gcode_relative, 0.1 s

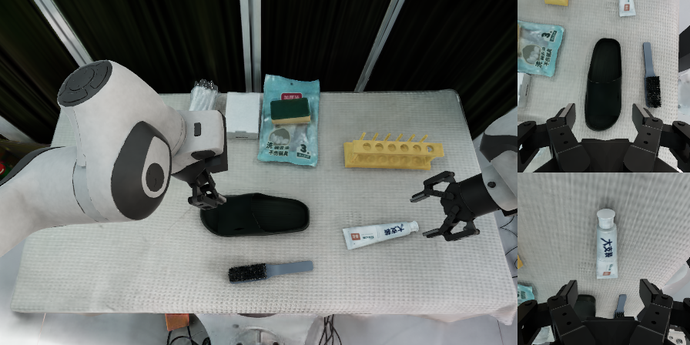R 413 -350 125, -12 53 -84, -98 -21 1, 70. L 425 92 249, 4 -34 -94, -99 -12 0, 65. Camera 186 6 855, 40 1 -92, 5 -100 0

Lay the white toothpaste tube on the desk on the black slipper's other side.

M2
